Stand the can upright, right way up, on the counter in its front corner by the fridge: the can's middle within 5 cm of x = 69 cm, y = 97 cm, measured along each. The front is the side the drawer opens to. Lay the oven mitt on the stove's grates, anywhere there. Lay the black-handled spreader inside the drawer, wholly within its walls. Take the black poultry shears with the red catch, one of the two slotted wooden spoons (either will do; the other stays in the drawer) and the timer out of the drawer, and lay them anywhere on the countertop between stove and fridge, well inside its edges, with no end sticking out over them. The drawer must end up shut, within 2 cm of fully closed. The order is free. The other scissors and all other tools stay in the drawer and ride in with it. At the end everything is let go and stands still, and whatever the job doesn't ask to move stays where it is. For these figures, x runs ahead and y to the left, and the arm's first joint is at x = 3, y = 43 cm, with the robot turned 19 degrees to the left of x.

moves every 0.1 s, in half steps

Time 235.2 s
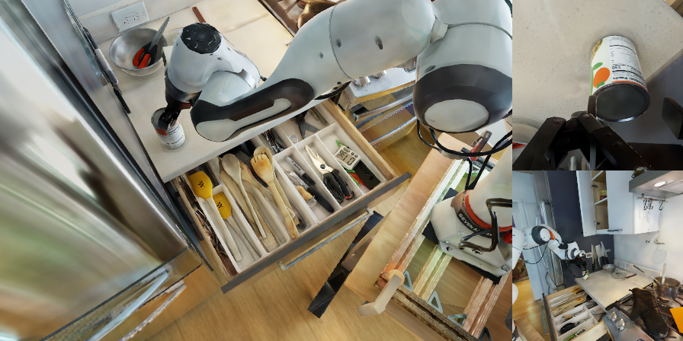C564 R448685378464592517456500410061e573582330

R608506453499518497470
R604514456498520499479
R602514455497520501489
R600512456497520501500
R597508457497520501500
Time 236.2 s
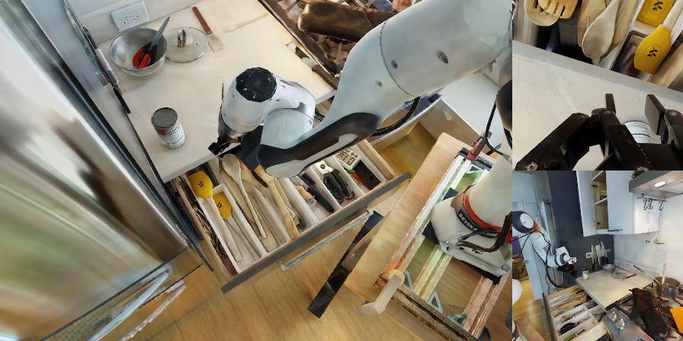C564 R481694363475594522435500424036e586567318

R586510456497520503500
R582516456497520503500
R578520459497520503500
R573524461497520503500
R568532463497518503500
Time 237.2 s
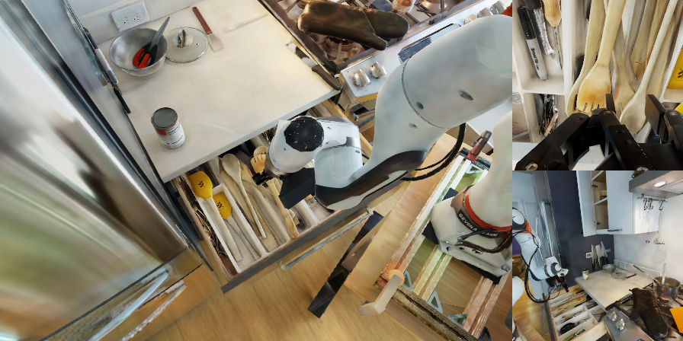C564 R512711347486597522417501444036e591563310

R515548492500514504500
R498532499500508504500
R492526503500508504500
R488524501499508506500
R487524499499508506500
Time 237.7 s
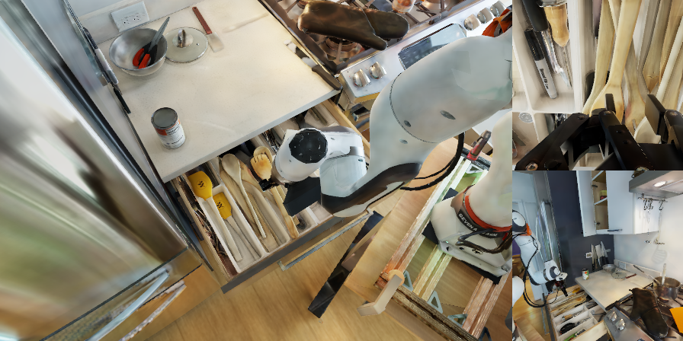C564 R518719346489597523414502450036e587566308

R486524496499506506500
R486522496499506506500
R485520495499504506500
R485518495499504506500
R485518495499504506500
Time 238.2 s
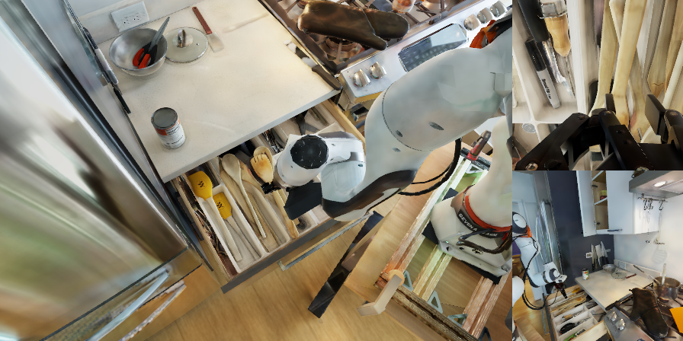C564 R520722345490597523412502452036e585568307

R483514499499504506500
R480510500499502506500
R478506501499502506500
R478502501499502506500
R477500502499502506500
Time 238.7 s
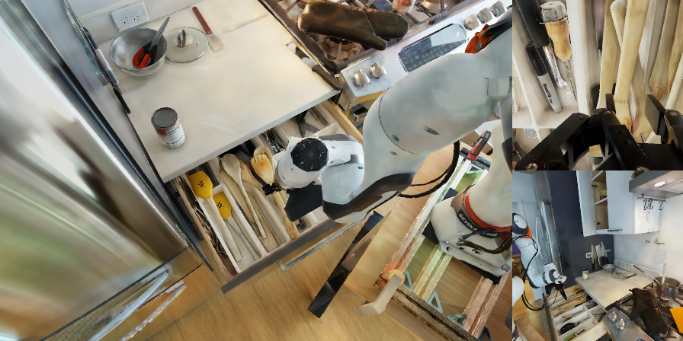C564 R521724344490597523412502453036e583569306

R477500502499500506500
R479502503
R483502503
R487502505
R490500507
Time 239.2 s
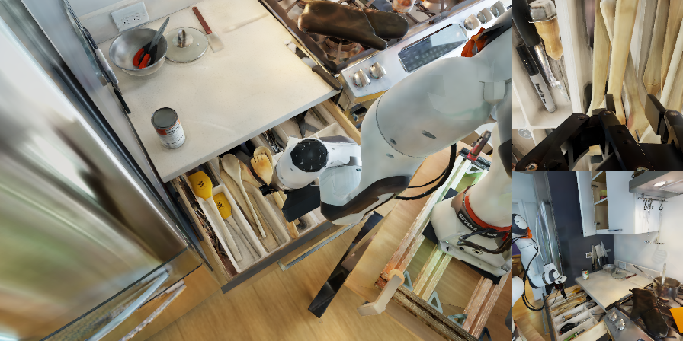C564 R518724344488597523411500454036e583569306

R495500506
R498500504
hold
hold
hold
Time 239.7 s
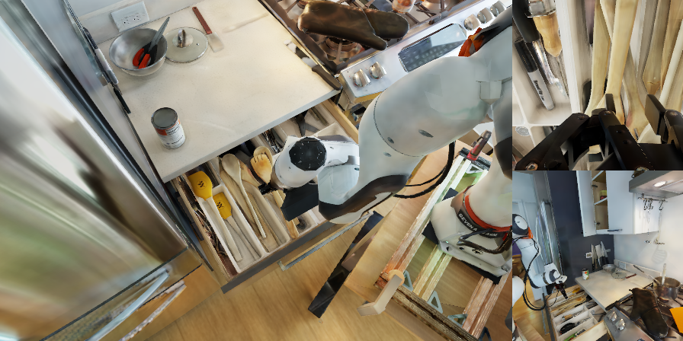C564 R517724345488597523412500453036e582570306

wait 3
R499522506500502500500
R498546514500504500500
R494568522
R492578527502504501500
R488574525
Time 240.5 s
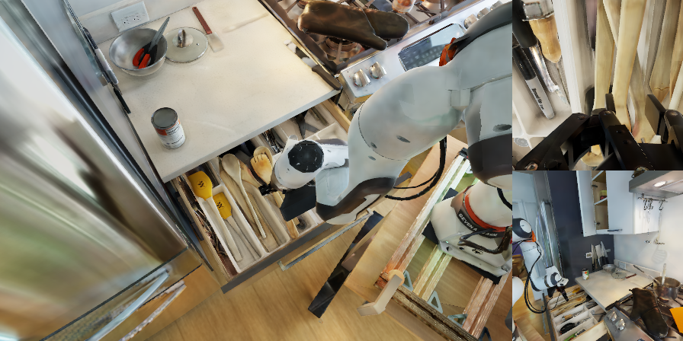C564 R518732347488597522411500455036e577575308

R487554518
R488544512
R487534509
R490530508500502500500
R490524507
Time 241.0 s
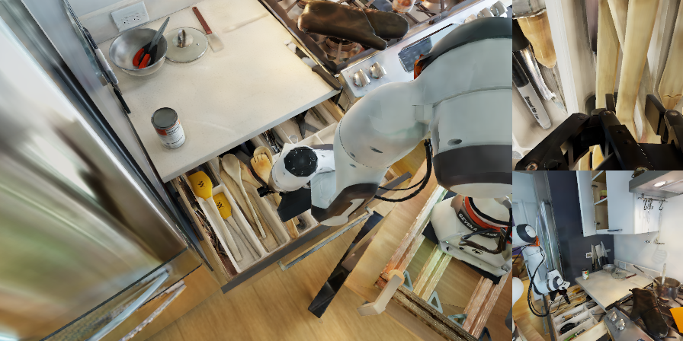C564 R517739349489597523410500455036e571582308

R492522507
R492520507
R493520506
R493522506
R493522506
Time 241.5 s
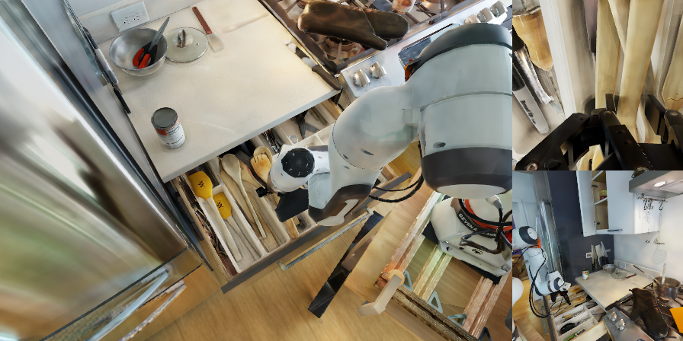C564 R516742350489597523410501456036e569584309

R493518506
R494512504
R495506502
R497504503
R497502501
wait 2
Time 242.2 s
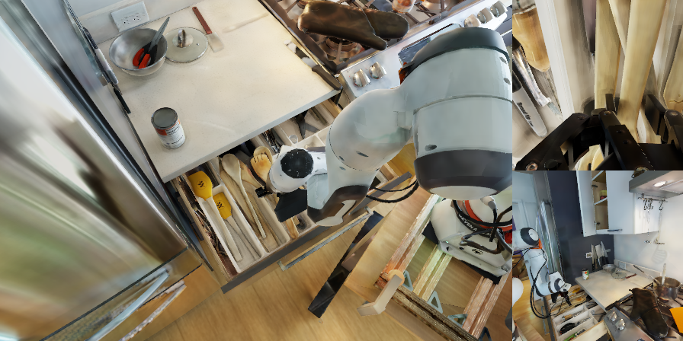C564 R516744350489597523410500456036e568586310

R497502501500500500465
R497502501500500500465
R500502500500500500467
R504504502500500500477
R505504503500500500479
